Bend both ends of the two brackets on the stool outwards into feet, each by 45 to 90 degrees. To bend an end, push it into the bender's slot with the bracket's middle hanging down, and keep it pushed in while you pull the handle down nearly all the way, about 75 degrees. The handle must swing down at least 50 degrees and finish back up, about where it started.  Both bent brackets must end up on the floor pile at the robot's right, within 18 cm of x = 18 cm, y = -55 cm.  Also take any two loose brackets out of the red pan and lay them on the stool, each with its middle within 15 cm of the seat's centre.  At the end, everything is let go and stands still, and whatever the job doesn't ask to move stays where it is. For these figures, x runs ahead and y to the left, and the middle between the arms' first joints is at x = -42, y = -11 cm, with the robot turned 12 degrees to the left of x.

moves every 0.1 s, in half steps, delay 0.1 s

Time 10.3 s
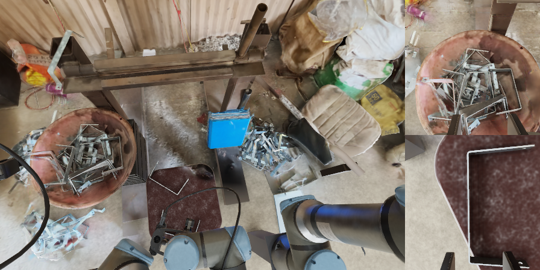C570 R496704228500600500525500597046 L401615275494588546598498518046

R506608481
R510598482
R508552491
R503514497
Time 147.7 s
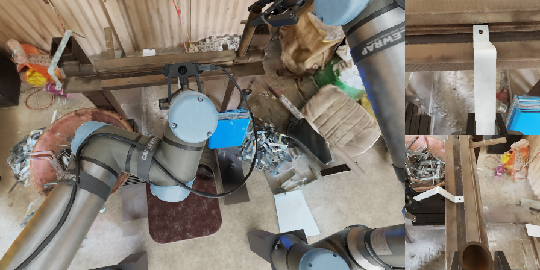C570 R533589360434575507493484599031 L492636330491581559599500515018

R502500507497502500500 L500492497499500499490
R502500507 L500494497
R500500506 L499496499
L497496500
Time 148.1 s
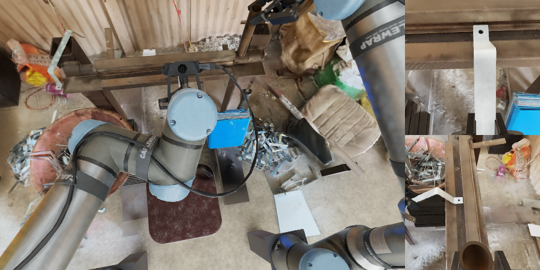C570 R533589361434575506493486599031 L492635330492581558599500515018

L497496500
hold
L500492494
L502488489
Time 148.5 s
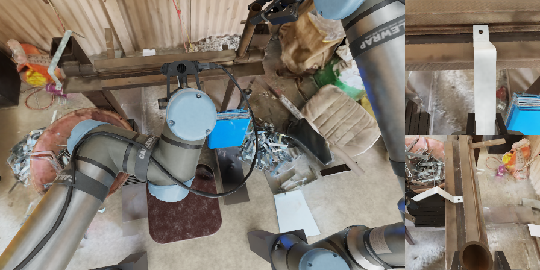C570 R533589361434575506493486599031 L492635330492581558599499515018

L503474479
L505464473
L505452467
L506450466
